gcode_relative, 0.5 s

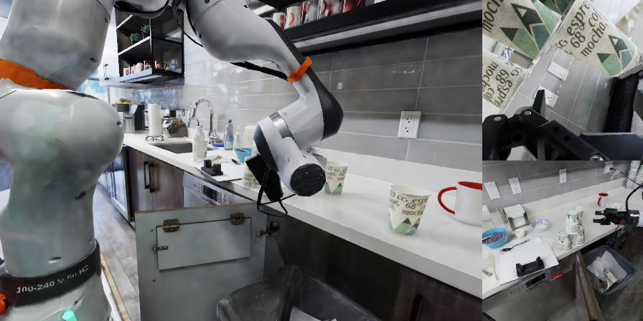R 595 64 174, 64 77 0, -42 35 83, 88. Camera 4 -441 297, 63 75 -21, 77 -64 3

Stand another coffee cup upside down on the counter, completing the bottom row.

G91 G1 X26.2 Y-27.4 Z-9.5 A15.8 B22.8 C6.3 S88.2
